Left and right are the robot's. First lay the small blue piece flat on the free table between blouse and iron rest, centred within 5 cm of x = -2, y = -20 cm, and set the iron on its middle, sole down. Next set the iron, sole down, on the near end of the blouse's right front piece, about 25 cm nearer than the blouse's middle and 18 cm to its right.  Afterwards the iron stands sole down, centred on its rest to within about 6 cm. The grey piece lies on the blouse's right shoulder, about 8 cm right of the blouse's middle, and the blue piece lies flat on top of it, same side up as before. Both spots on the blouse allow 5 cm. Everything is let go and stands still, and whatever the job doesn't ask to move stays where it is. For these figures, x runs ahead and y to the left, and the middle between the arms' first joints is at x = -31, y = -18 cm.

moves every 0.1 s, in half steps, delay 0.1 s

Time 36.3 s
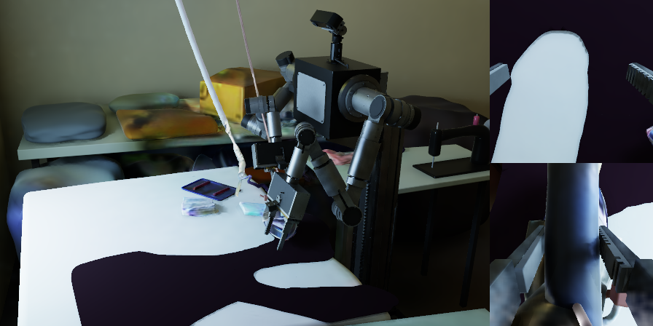C520 R531678658510589456403500477035e519647750 L520686597472596491468499595092e576670609

R500468497
R500480494e512494490
R501494496e514500494
R501498496
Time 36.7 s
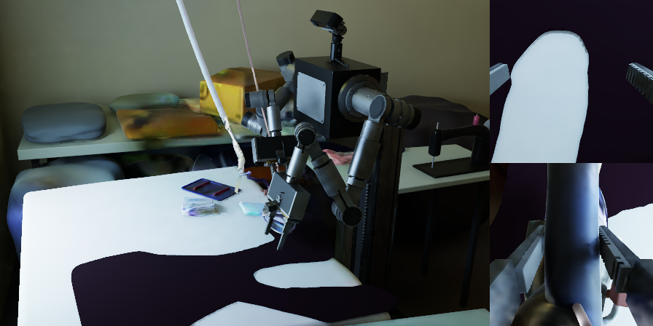C520 R531674658510589456403500477035e519645748 L520686597472596491468499595092e576670609

R500496497
R500496497
R500496497
R500496497
hold
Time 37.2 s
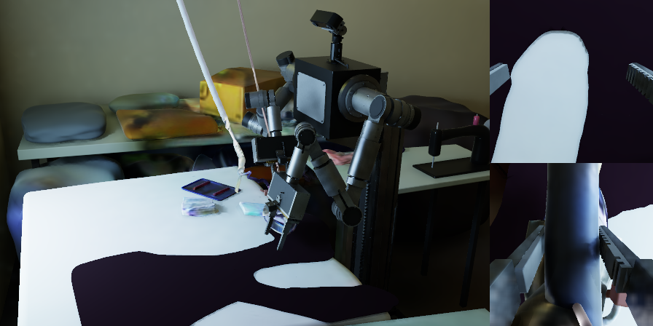C520 R531674657510589455403500477035e519646749 L520686597472596491468499595092e576670609

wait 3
R493500502500502500490e496498502
R475498510499506499490e482502511
R448496521497514497490e466508523
R423496533497520497490e451512536
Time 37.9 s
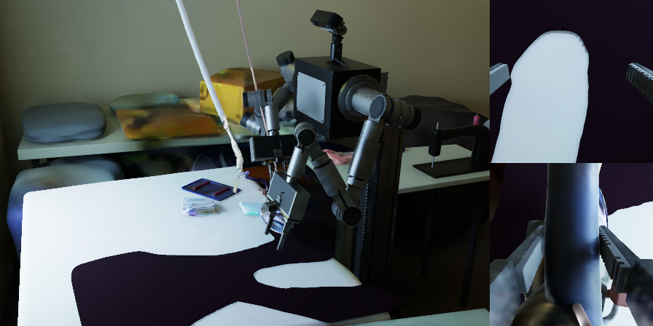C520 R526673659509588453402501483035e515647752 L520686597472596491468499595092e576670609

R404496548496524496490e437514551
R391494562496528496490e425516567
R383492580496530496490e421514580
R382492593496532496490e422514594
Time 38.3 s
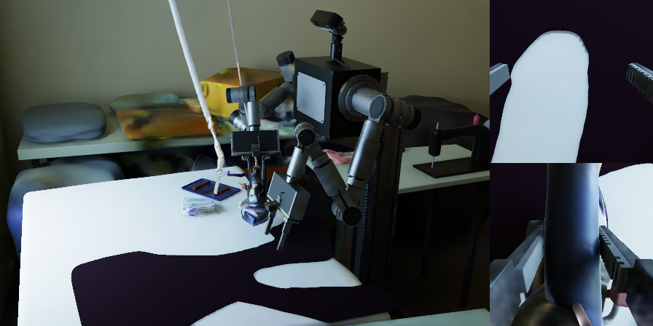C520 R507672670503586450400503499035e503649763 L520686597472596491468499595092e576670609

R386494609496532499490e422510608
R395494623497532500490e428506619
R405498633499532499490e439500626
R419500641500532500490e447494634
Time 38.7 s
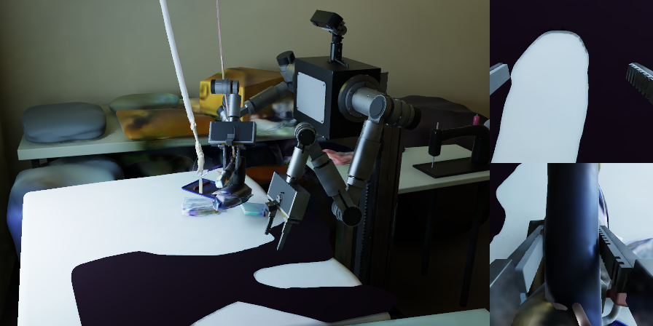C520 R483670697491585448403506525035e487651789 L520686597472596491468499595092e576670609

R436502643504530501490e460488632
R448506645506528503490e471484631
R462508639506526503490e484482627
R479510633507524501490e495480618
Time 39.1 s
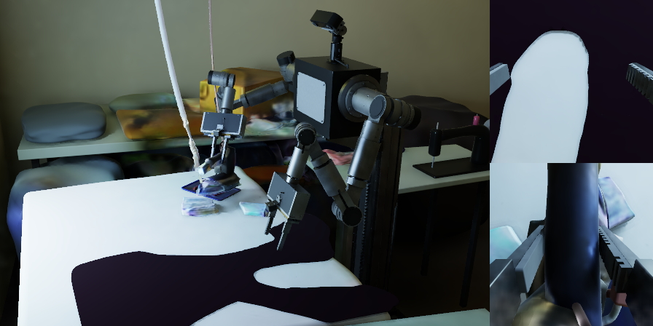C520 R473671727480586453411504545035e480648815 L520686597472596491468499595092e576670609

R485512620507522501490e503480603
R493512605507520501490e508480589
R499512584507516501490e508482568
R500508562507512501490e509486549
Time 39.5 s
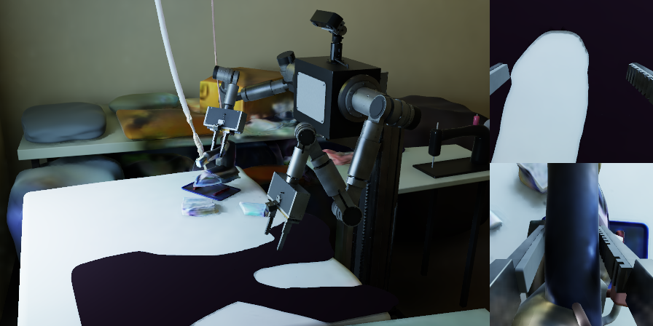C520 R473674749474589461417501556035e481644833 L520686597472596491468499595092e576670609

R499504537503508500490e505492527
R496500513e503498514
R496500502
hold
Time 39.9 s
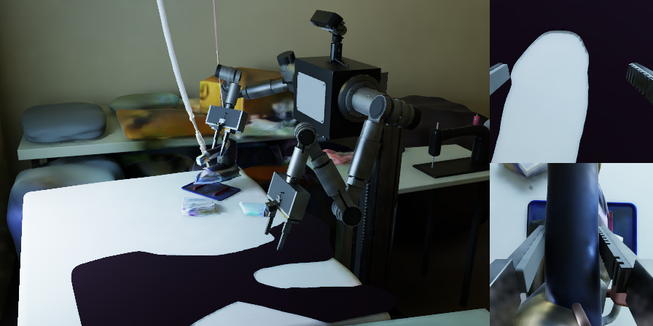C520 R473674753473589463419500559035e482643839 L520686597472596491468499595092e576670609

hold
hold
hold
hold
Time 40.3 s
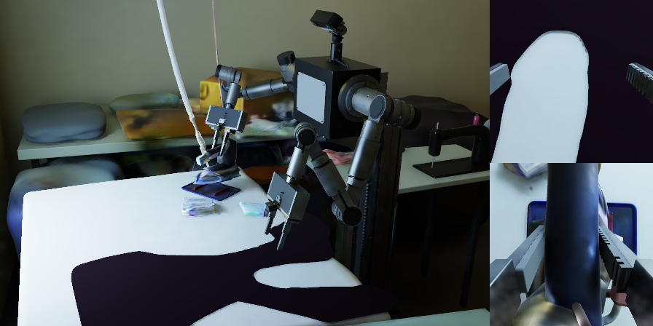C520 R473674753473589463419500559035e482643839 L520686597472596491468499595092e576670609

hold
R500512500
R500524500
R500528500e524536498
R500528500e528542493
